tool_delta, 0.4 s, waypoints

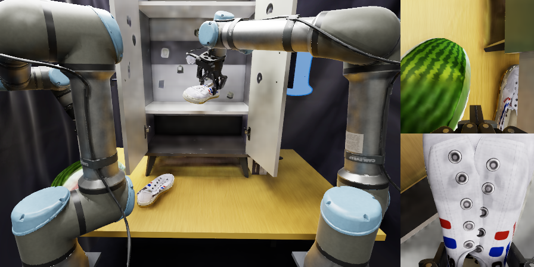R 35 99 1041, -19 89 40, -80 -38 46, 67. L -442 297 936, 45 88 14, 89 -46 1, 0. Camera 532, 0 28 96, 100 -1 0

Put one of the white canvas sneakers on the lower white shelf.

R408580539505473441460 L500500500500500500499
